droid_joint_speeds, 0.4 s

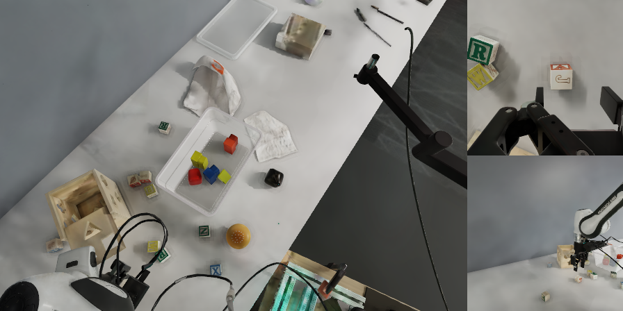R joints 30 -2 -29 -142 -3 141 8, 472 3 91, 0 0 -100, 8 100 0, 63. Camera 228 -170 845, 16 -34 -93, -91 -42 0

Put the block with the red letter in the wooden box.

[0.00, 0.01, 0.00, 0.00, 0.00, 0.00, 0.00, 0.29]
